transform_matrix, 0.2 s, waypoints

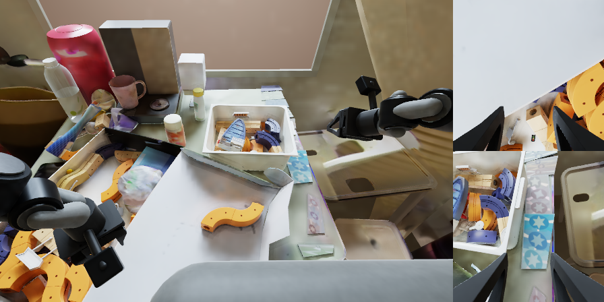R 522 -241 224, 66 24 -71, 10 -97 -24, 41. L 242 297 145, -4 -3 -100, -63 77 0, 45. Base. Camera 63 62 608, 70 -1 -71, -1 -100 1
right matrix: 0.745 0.095 0.661 0.522 -0.092 -0.966 0.243 -0.241 0.661 -0.242 -0.710 0.224; gripper: 0.041
left matrix: -0.772 -0.634 -0.042 0.242 -0.633 0.773 -0.034 0.297 0.054 0.001 -0.999 0.145; gripper: 0.045
base: 0.000 0.000 0.000

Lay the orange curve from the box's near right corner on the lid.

right matrix: 0.756 0.094 0.648 0.522 -0.088 -0.966 0.243 -0.240 0.649 -0.241 -0.722 0.224; gripper: 0.042
left matrix: -0.788 -0.614 -0.035 0.238 -0.613 0.789 -0.034 0.311 0.048 -0.006 -0.999 0.145
base: 0.000 0.000 0.001
